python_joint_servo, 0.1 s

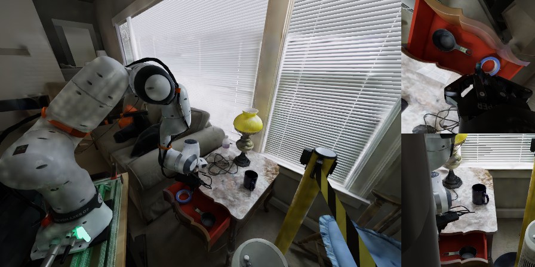R joints 7 48 4 -129 -32 176 -8, 454 138 40, 0 1 -100, -75 66 0, 13. Camera 254 -460 744, 35 82 -45, 92 -39 0
arm.servo_j([0.126, 0.837, 0.065, -2.247, -0.554, 3.074, -0.134])
arm.gripper.move(0.013)

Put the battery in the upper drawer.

arm.servo_j([0.204, 0.892, -0.006, -2.268, -0.544, 3.161, -0.050])
arm.gripper.move(0.000)
